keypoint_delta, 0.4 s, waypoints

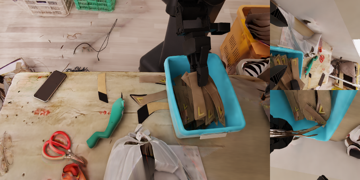R 216 495 279, 14 50 -86, 21 -86 -47, 9. L 335 404 138, -78 57 -26, -30 2 95, 94. Camera 723, 0 89 45, 100 0 0

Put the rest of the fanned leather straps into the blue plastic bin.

R503550502487530526487551529
